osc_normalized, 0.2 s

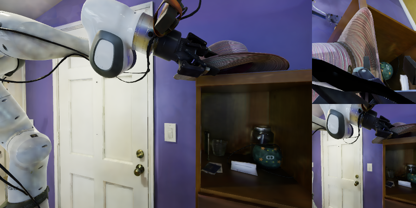R 237 -645 17, 60 -72 -35, -55 -5 -83, 50. Camera -148 -711 -84, 83 56 -2, 56 -83 -1

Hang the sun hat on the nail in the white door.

[0.000, 0.003, -0.001, 0.000, 0.000, 0.000, -0.16]
